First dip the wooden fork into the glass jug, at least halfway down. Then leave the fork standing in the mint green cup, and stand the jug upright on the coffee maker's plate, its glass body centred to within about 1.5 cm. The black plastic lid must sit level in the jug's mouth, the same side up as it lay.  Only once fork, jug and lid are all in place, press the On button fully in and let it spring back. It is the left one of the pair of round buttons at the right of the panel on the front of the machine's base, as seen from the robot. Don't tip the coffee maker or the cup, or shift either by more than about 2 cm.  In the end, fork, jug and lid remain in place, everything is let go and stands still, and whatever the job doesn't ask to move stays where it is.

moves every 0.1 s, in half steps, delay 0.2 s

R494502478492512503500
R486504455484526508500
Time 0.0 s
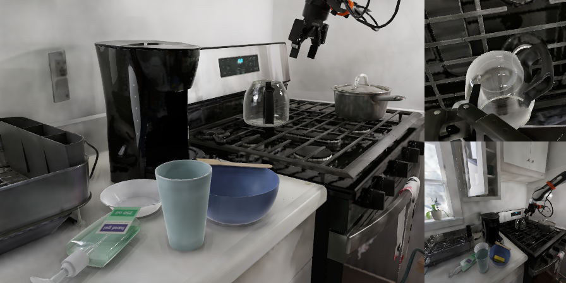C517 R564523525479597512428493431089e657413443

R479504435476536512500
R479502422472542514500
R480498418472544514500
R483494415472544514500
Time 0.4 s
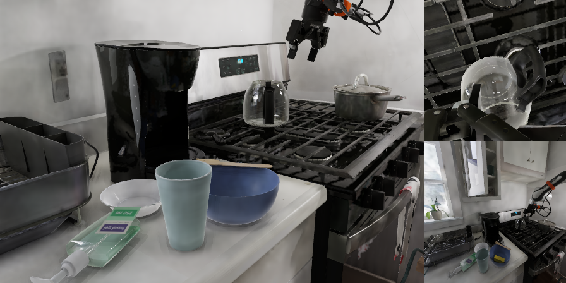C517 R561525519476597506419484443089e657413442

R484492413472544514500
R484492413472544516500
R483494415472546516500
R485494418472546516500
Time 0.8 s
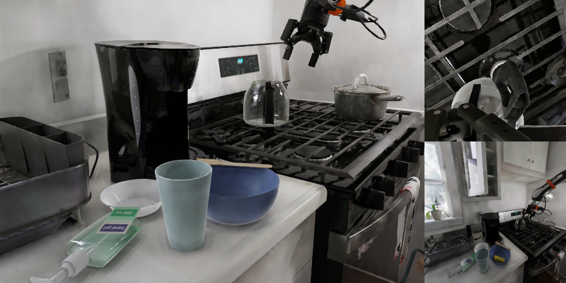C517 R557525508470595498411471465089e659414440

R484496420474546515500
R483496421474546515500
R483498421474546515500
R483498421473548517500
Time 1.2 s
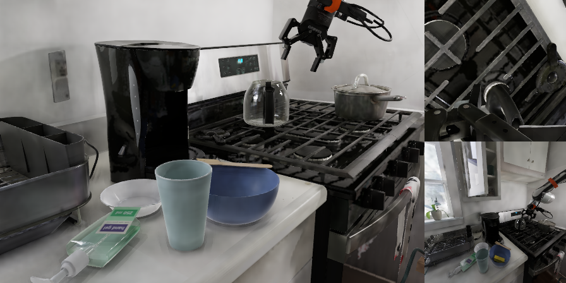C517 R554526497463592491408462491089e662414438

R484500424473548517500
R484502424474548515500
R486504425474546515495
R484506424474546515495
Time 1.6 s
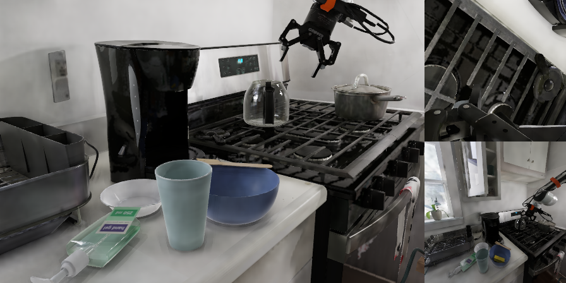C517 R550527485454588488412456517089e665414436

R485506427474546515493
R485508427474546515500
R484510428472546514494
R484512428472546514500
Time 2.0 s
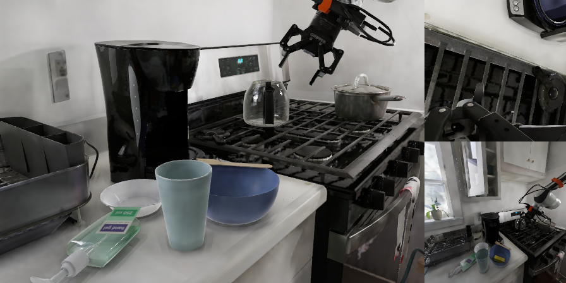C517 R547529474445582488422454542081e667415437

R484516430473546513493
R483522432474544511500
R478526434476542512493
R470526438476542512495
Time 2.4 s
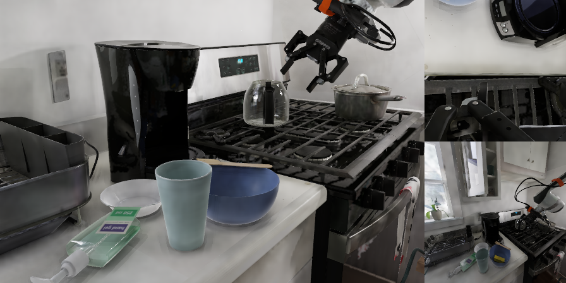C517 R545531463436576490439457566074e666414439

R463528439476544512491e423496461
R458530439476546512495e422498452
R456532438475546513490
R455532438474544515494
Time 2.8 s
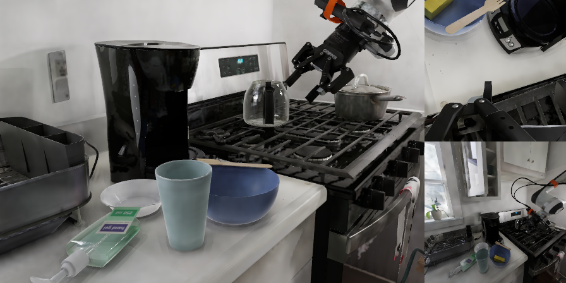C517 R544535452430571495457464583064e660414435

R453532441474544515490
R457530443474544515495
R459530437471548518490e503602248
R462532430468554519495e536650207
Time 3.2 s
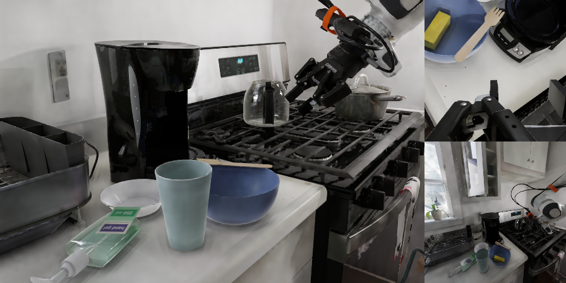C517 R539540442426567500475473593053e654416423

R470538431470556520490e555684198
R479544441473556517495e565702215
R485548457480552516495e563704251
R486538481485544515500e555680306
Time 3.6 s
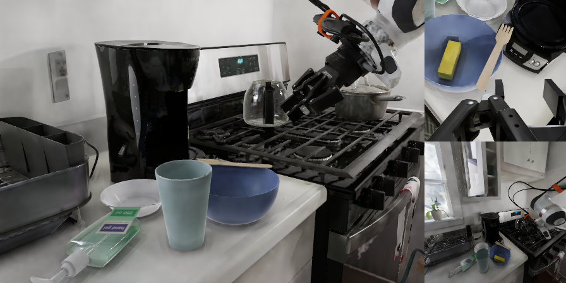C517 R535542431423563503491486599043e655426402

R483526495485540515494e542652357
R478510502489532515494
R474500500493524512495
R476498496492520510500
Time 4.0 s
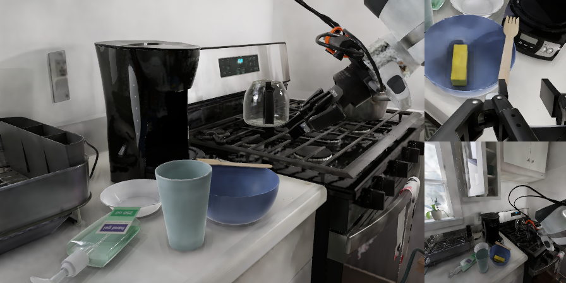C517 R535548426421561512509493599036e662443380

R477500493492518508500e501552466
R480504490491518507500e502552468
R483506489493516506500
R484504491496514505500
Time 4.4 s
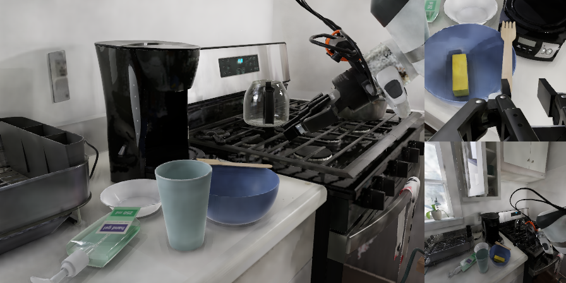C517 R533549424420559515517498599036e664451375

R486502496498510504500
R487500501501508503500e501534481
R490500504499506502500e500528485
R490500504
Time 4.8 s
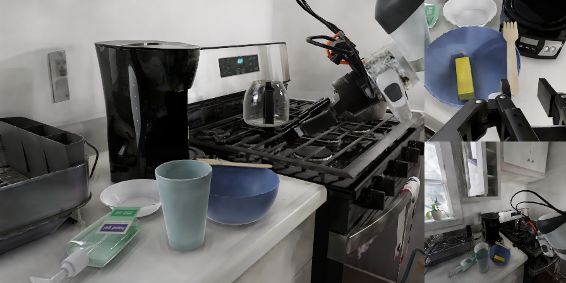C517 R533549423420558517520500598036e665455372

R490500502
R492500503
R495500502
hold
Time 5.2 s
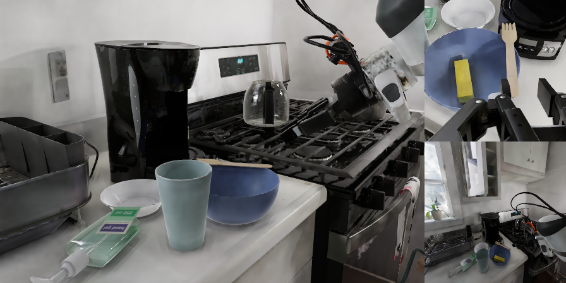C517 R532549423420557518522500598036e665457371

hold
hold
hold
hold
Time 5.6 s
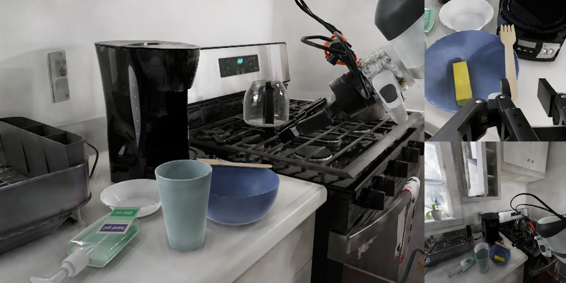C517 R531549423420557519523500597036e664458371

R479520504
R458540508
R445548512e448570463
R437552515499500502500e450590459
R438552513
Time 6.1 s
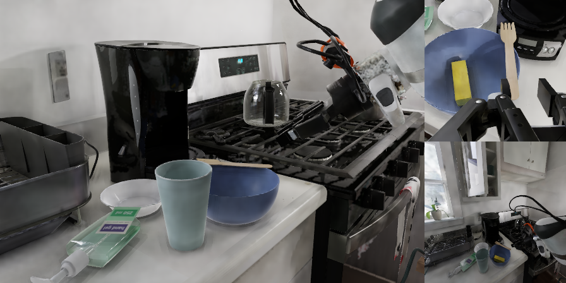C517 R528553424421558519523500597036e661461369

R451550508
R464546502
R477540499e510598476
R483534493e522598479
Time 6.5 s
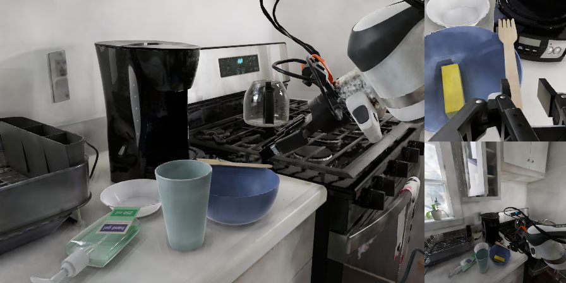C517 R522561427422558521525499597036e654471365

R488522493
R490510492
R493500491501494503500
R494494489
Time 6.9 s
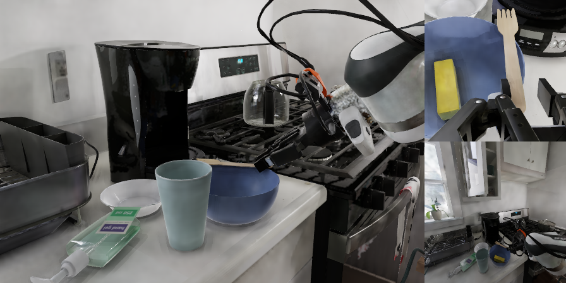C517 R521566427421558521526499597036e654480362

R495492487497494501464
R498492488497496501464
R499492493497498501467
R501492498499498502477
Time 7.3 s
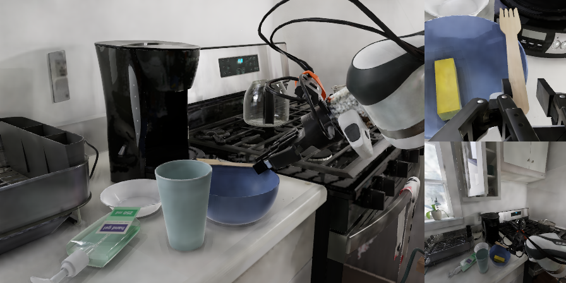C517 R520566426421558520524499597024e655483362

R502496501499500502484
R503498503500500500484
R503498503500500500484
hold
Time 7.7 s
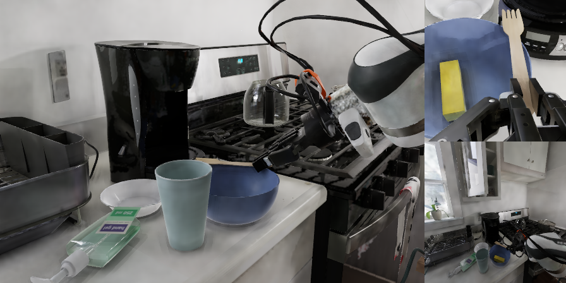C517 R520565426420557519523499597016e656483362

hold
hold
hold
R499460502
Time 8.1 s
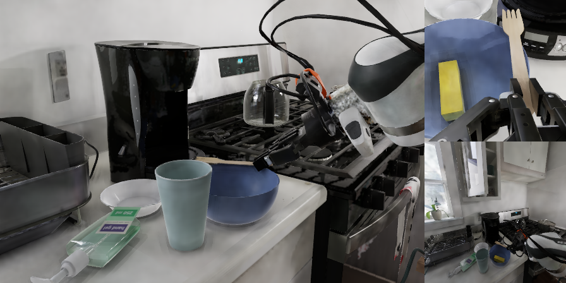C517 R520565426420557519523499597016e656482362

R500418504501498498490
R507404520504492491490e510408522
R517412533505488483490e503386529
R528438553509482473490
R532458568511478468490
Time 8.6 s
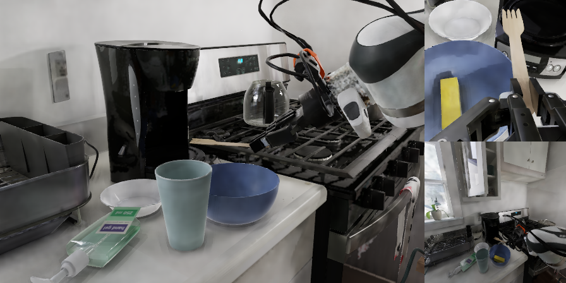C517 R518552428420557520519494598016e657477363

R532470574515474463490
R529474575518470462490
R524476577518468462490
R520474578517468464490
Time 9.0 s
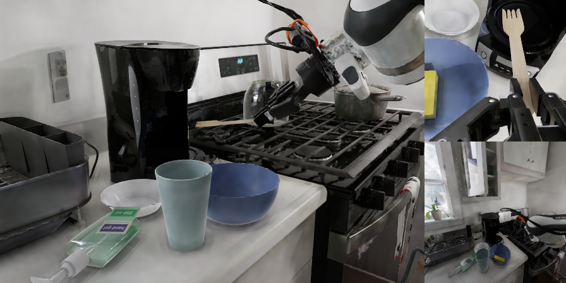C517 R522544439428567518507482598016e656466367

R515472578516468466490
R511470578518466466490e443410554
R509468577518464466490e442420551
R506466578518464468490
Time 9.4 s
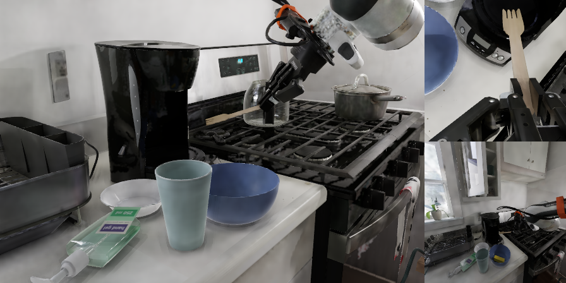C517 R526539452440578516489472595016e651457371

R504464580518464468490
R499462580519464469490
R493458579521464470490
R491454579520462472490
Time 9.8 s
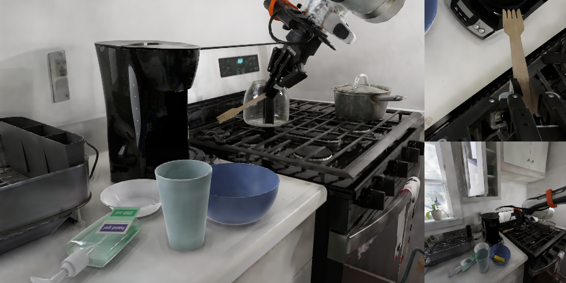C517 R531534464453587517470466589016e645450375

R488452580520462472490
R488452582520462472490
R487452583519462469490
R486450585519462469490e434466548
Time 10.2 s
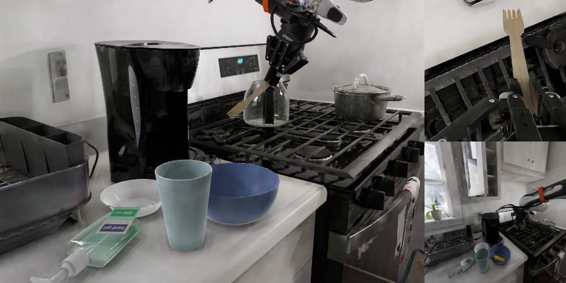C517 R533529476465591521451463579016e637448378

R485448587519460469490e435466551
R486448585519460471490
R486448585517460470490
R486448585517460470490
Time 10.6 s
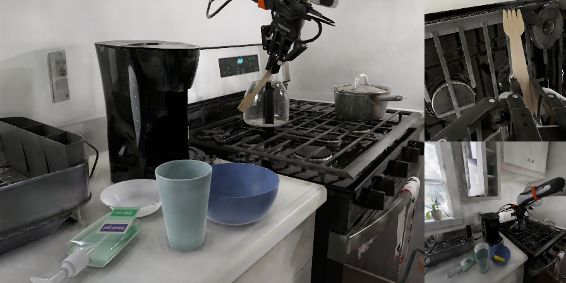C517 R536523488478594528434465566016e630447382

R485448587517460470490
R485446587518460468490
R487446588518460468490
R486448590519460469490
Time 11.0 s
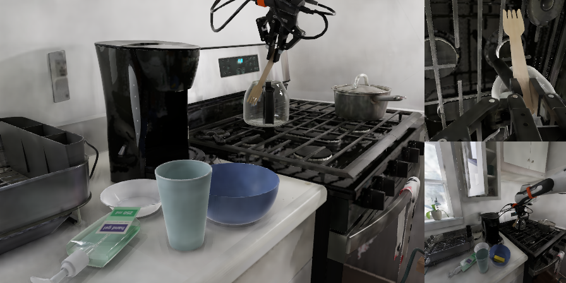C517 R538517501489593535419471551016e623445386

R485450589519460469490
R485452589518460466490
R482454586518460468490
R478458578516464472490
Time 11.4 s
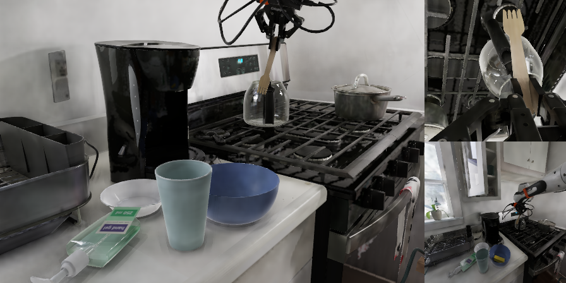C517 R541511513499590544408482536016e617445390

R475462570514468478490
R472472551510474487490e478482536
R470474546509476489490e484482534
R470478542508476490490
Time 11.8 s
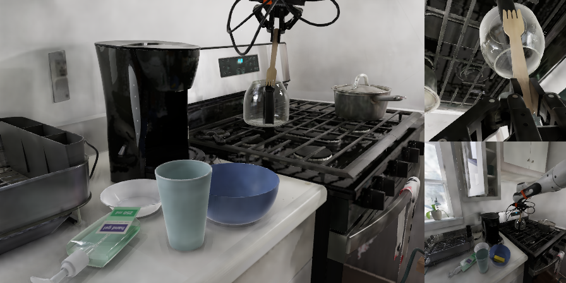C517 R543506521506586550403492525016e613445392

R468478541508476492490
R468480541507478494490
R466480540505480493490
R467480538505480493490
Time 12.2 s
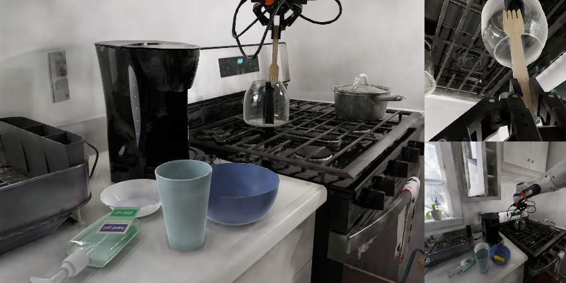C517 R544504525508584554402497520016e612445394

R467480538505480493490
R466480536504480495490
R465484531503482497490
R465486527503484499490
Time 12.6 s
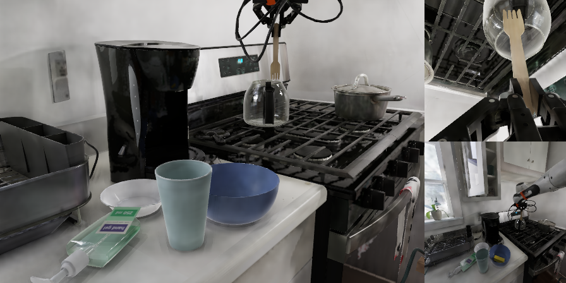C517 R545503527509583556401500517016e611445394

R465488522502486501490
R464488520502486501490
R464488520502486501490
R464488520502486501490
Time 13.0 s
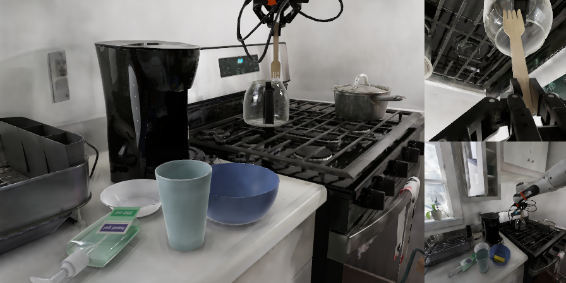C517 R545503528510582556401501516016e610445395

R472492516500488500490
R480494511497492501490
R489498506
R496500500
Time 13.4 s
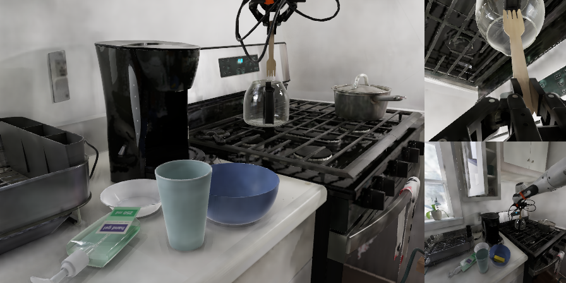C517 R541501531506582557401501510016e609444397

hold
R502502496
R503502497
R503500497
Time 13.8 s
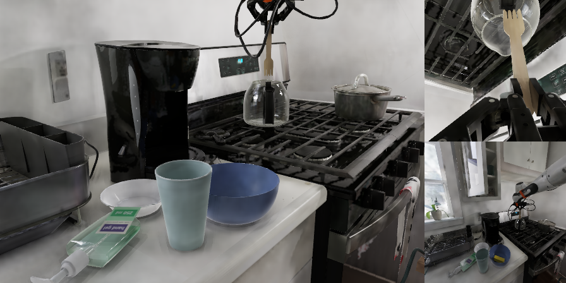C517 R540501531505583556400500509016e609442399

R503500497
R503498497
R503498497
R504498500
R504498500
R504498500
R504498500
R504498500
R504500500
R504500500
R504500500
R504500500
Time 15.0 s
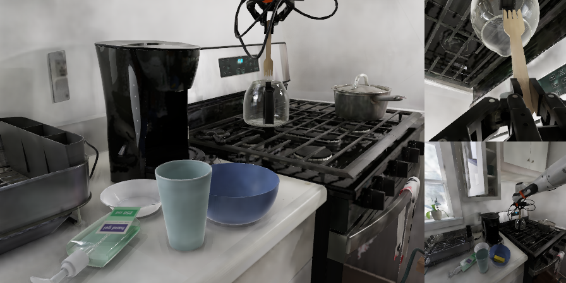C517 R540501531505582557400501509016e609443398

hold
hold
hold
hold
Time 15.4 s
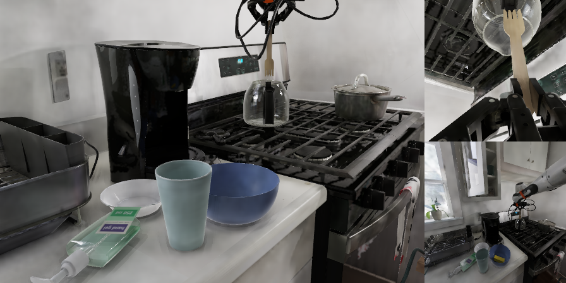C517 R540501531506582557400501509016e609443398

hold
R501500529
R503500560
R504500578
R501512587
R492526588
R483552567496494500490
R479574550496492500490
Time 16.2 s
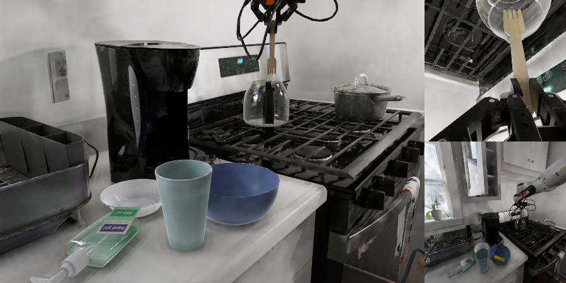C517 R544502542508581558401500513016e605443403

R478576532496492500490
R478586517495492502490
R481592509495494502490
R485588505494494504490
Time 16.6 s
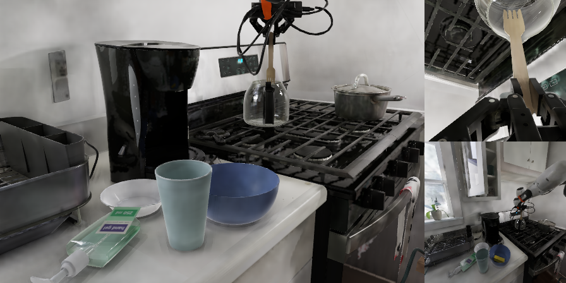C517 R544512548509581559401502512016e600444409

R487584505496496505490
R487580505496496505490
R487570505496498505490
R487560505
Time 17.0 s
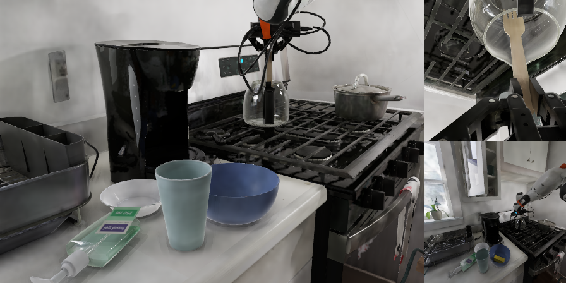C517 R543524548508581558401502511016e597445411

R489548506
R489542506
R489528506
R487518505
